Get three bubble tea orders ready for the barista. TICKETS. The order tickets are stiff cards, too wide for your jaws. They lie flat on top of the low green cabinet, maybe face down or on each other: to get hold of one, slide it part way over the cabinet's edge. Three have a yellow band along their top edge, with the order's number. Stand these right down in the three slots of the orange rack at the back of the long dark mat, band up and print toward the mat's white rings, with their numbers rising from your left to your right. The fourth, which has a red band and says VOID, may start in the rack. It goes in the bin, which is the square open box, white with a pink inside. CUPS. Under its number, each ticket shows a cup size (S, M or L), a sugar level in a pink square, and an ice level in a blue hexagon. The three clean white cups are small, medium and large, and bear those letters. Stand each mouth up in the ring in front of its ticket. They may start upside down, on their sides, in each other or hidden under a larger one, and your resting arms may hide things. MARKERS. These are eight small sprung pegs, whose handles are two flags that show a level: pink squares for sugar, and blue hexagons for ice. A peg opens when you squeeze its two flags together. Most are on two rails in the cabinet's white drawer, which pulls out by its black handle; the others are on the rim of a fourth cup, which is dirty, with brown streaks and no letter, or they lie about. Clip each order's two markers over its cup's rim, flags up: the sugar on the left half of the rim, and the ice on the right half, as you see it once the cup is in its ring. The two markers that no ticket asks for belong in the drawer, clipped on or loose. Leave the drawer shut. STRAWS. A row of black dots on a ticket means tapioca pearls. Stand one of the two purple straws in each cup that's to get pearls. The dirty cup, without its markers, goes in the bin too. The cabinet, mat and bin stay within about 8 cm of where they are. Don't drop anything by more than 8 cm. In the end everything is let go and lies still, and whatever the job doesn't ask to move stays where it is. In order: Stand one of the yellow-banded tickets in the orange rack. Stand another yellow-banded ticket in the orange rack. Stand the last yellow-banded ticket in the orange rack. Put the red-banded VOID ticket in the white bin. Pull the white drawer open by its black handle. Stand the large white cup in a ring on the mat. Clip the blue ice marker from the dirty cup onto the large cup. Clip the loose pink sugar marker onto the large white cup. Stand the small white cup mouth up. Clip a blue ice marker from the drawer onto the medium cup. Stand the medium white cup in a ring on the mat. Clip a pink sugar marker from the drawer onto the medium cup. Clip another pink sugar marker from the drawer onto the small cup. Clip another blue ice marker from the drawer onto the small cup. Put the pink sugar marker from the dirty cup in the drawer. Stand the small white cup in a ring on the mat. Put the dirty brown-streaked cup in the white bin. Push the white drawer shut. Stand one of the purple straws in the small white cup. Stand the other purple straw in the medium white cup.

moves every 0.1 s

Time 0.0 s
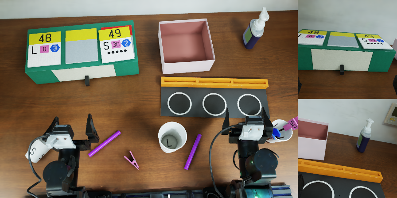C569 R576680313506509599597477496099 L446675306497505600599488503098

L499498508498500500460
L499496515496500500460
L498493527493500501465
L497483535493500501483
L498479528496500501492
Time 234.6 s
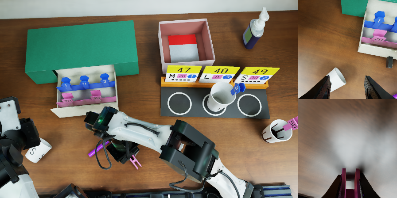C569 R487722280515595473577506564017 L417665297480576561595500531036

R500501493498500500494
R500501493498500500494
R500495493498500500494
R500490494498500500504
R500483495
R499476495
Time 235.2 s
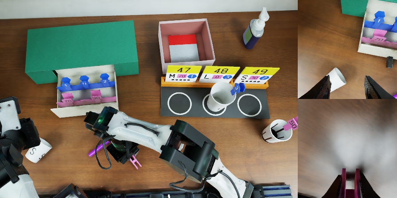C569 R487722280515595472577507564017 L417665297480576561595500531036

R498477497
R496481499
R496483499
R497483498
R497483498
R497483499
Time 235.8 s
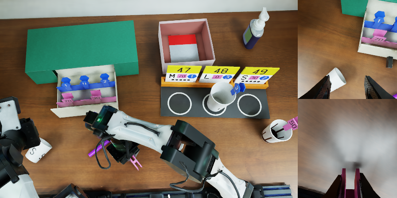C569 R487720279516594470577507564017 L417665297480576561595500531036

R496485500
R496488500
R497489500
R498490500
R498492500
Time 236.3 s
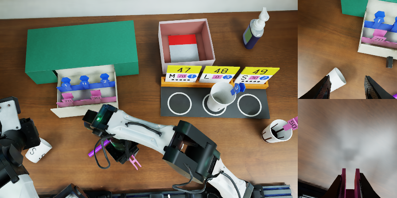C569 R486717279514595471577508564017 L417665297480576561595500531036

R499496500
hold
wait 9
R501493510504500503500
R501485521508501508500
R504477534513502513500
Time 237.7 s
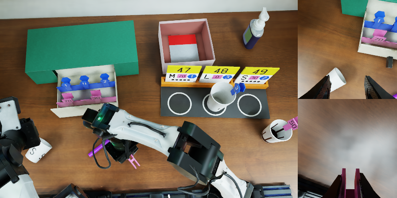C569 R485714281508596474577510563017 L417665297480576561595500531036

R509472544517503515500
R517476549519503512500
R520482547519502510500
R519493533514501505500
R520494532514501504500
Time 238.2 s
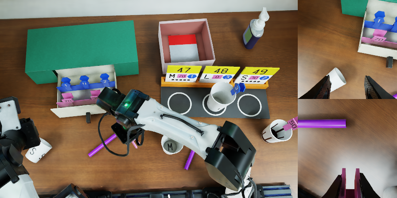C569 R486703297486599496578514561017 L417665297480576561595500531036

R521494536516502506500
R520495530513502504500
R524492532515503503500
R524492534518504505500
R523497527514503502500
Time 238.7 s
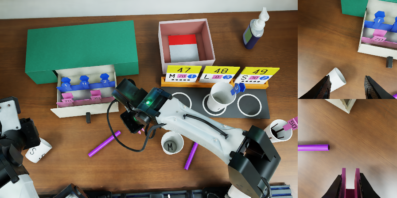C569 R490698309473595516579512560017 L417665297480576561595500531036

R528494528515504502500
R529493531517505503500
R527496525513504501500
R530493525515506501500
R531493527517506502500
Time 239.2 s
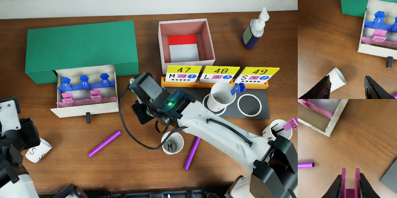C569 R496692319465586536582510557017 L417665297480576561595500531036

R530497521513506499500
R534494522514507499500
R535492523517508501500
R533497518514507499500
R536494517514508498500
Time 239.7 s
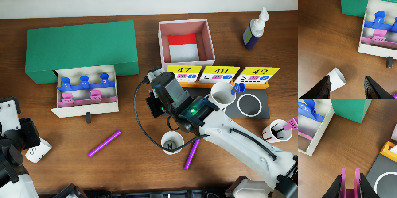C569 R505685327462574556586506551017 L417665297480576561595500531036

R538493519516509499500
R535497515513508498500
R539496513514510498500
R541495513515511499500
R537499510512510497500
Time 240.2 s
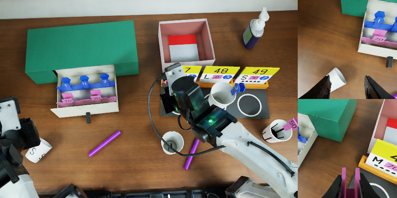C569 R516678333464558573591502542017 L417665297480576561595500531036

R540498509513511497500
R543497508515512498500
R539502506511511497500
R542502503511512497500
R545502502513513498500
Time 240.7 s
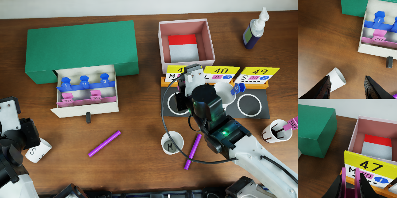C569 R528673335471540587595499532017 L417665297480576561595500531036

R540506501510511497500
R541508498510512497500
R543510497511513497500
R539512496509513496500
R536515495507512496500
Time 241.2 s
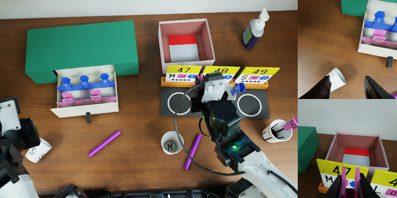C569 R540670335481521596598499519017 L417665297480576561595500531036

R533517495506511496500
R533518494505511496500
R529517495504510496500
R522515497501508496500
R519518497499507496500
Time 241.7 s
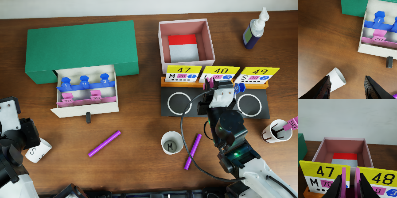C569 R548672333489513599599498511017 L417665297480576561595500531036

R516518498499506496500
R516520498499506496500
R516521498498506496500
R516524498497506495500
R516525498496506495500
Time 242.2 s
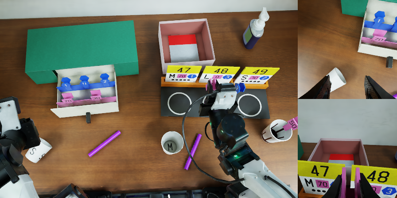C569 R550673333492510599600498508017 L417665297480576561595500531036

R514522498496506495500
R512519499496505496500
R511516499497505496500
R510516499497504496500
R510516499497504496500
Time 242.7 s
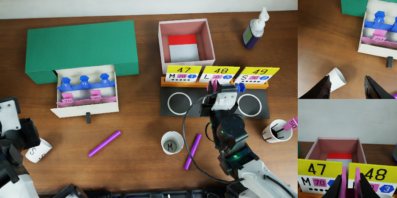C569 R552674333493510599600497507017 L417665297480576561595500531036

R510517499497504496500
R508514499497503496500
R505507499498502498500
R503502500
hold
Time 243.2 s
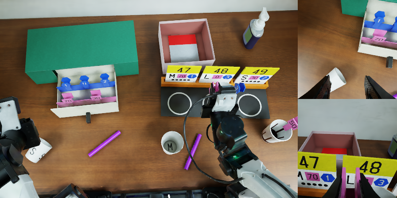C569 R554678332497513599600494504017 L417665297480576561595500531036

hold
hold
hold
R499501497
R499500494501499500500
R499499495
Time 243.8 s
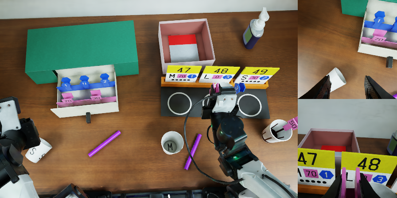C569 R554679331497515599600493504017 L417665297480576561595500531036

R498497497
R497496499
R497497499
R497499500500499500500
R497502500
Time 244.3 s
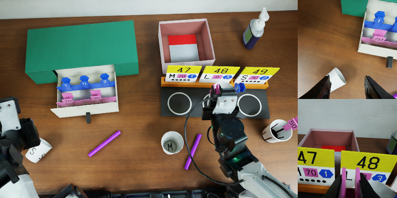C569 R555680331497514599600493504017 L417665297480576561595500531036

R496503501499499500500
R496504501498499500500
R497505502497499499500
R497506503496500499500
R497505504496500499500
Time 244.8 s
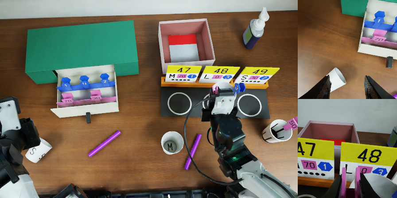C569 R555684331498520598599491504017 L417665297480576561595500531036

R497503505496500499500
R496496506
R496492508500500501500
R496491509499501501500
R496491508
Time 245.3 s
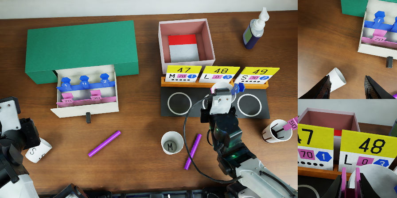C569 R555688331499527596599488505017 L417665297480576561595500531036

R497491507
R497491506
R496491506
R497491506
R497491506
R497491504
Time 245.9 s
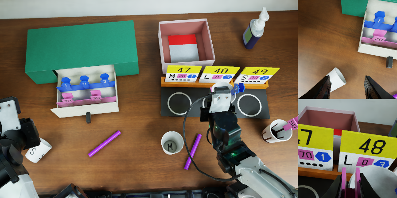C569 R555688332499528596599488504017 L417665297480576561595500531036

R497492503
R497493502
R498495502
R499497501
R499498500
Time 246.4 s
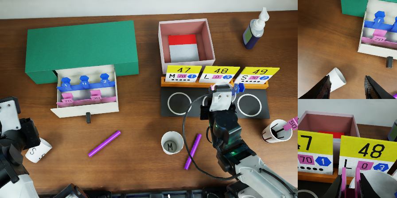C569 R555686333500526596599489503017 L417665297480576561595500531036

hold
hold
R499499500500499500521
R499499500500499500521
R499499500500499500513
hold
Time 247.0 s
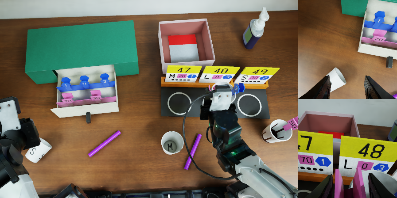C569 R555686333500526596599489503037 L417665297480576561595500531036

hold
hold
R499496495502499501500
R499492491505498502500
R500490485507497503500
R500495479506497502500
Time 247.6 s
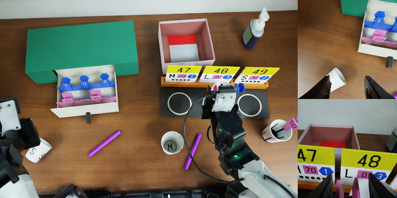C569 R554679331497518598600493504037 L417665297480576561595500531036

R500494478503497501500
R501489482502497500500
R502495489
R500500495
R499508498
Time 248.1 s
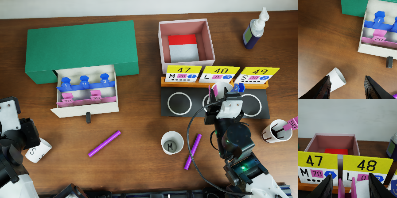C569 R554673326495512599600496506037 L417665297480576561595500531036

R499509498497500498500
R499508498497500498500
R500507499
R501504500
R501504500
R501504500
R501504500
R501503500
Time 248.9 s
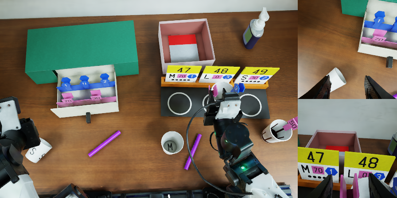C569 R554675326494515599600495507037 L417665297480576561595500531036

R501503499
R501502499
R501502499
R501502499
R500502499
R500502499
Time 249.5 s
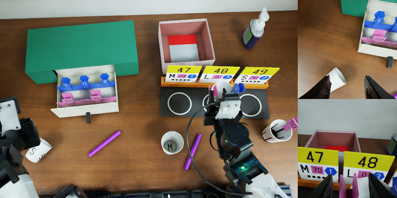C569 R554675326494515599600494507037 L417665297480576561595500531036

R500502499
R501502500
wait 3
L499506499496504501540
L498512498493508501540
L497520497488514502528
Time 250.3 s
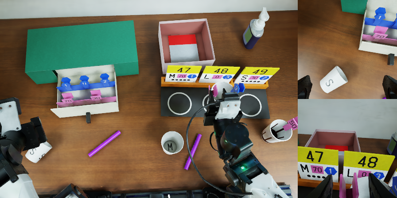C569 R554675326494515599600494506037 L416666296481579559596502528078

L496524497485518503509
L497526498484522504500
L496525498484523505500
L496523497485523506500
L494523496484523506500
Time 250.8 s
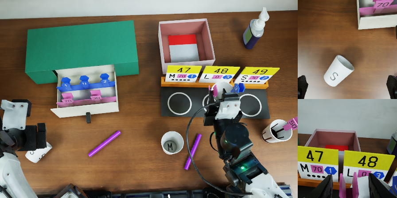C569 R554675326494515599600494506037 L415679295493590542600506503084

L494524495483523506500
L494524496483523506500
L494524496483523506500
L494524496482524506500
L494524495482524506500
